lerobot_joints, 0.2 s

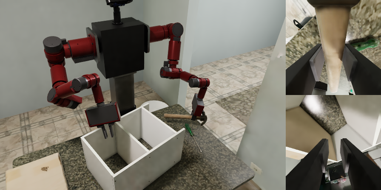R joints 162 -83 48 66 -146 99 -120, 540 -291 291, 45 1 -89, 37 91 20, 21. L joints -112 -106 94 -81 4 106 -65, 428 345 70, -5 -16 -99, 84 -54 5, 29. Camera 1285 -494 1039, -73 38 -56, 46 89 0
{"right_j1.pos": 162.4, "right_j2.pos": -83.1, "right_j3.pos": 48.1, "right_j4.pos": 66.1, "right_j5.pos": -146.0, "right_j6.pos": 98.9, "right_j7.pos": -120.1, "right_grip.pos": 26, "left_j1.pos": -112.0, "left_j2.pos": -106.3, "left_j3.pos": 93.9, "left_j4.pos": -81.1, "left_j5.pos": 4.0, "left_j6.pos": 105.8, "left_j7.pos": -65.4, "left_grip.pos": 37}

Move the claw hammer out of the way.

{"right_j1.pos": 162.4, "right_j2.pos": -83.1, "right_j3.pos": 48.1, "right_j4.pos": 66.1, "right_j5.pos": -146.0, "right_j6.pos": 98.9, "right_j7.pos": -120.1, "right_grip.pos": 26, "left_j1.pos": -111.4, "left_j2.pos": -106.5, "left_j3.pos": 95.0, "left_j4.pos": -81.7, "left_j5.pos": 3.9, "left_j6.pos": 106.4, "left_j7.pos": -64.0, "left_grip.pos": 0}
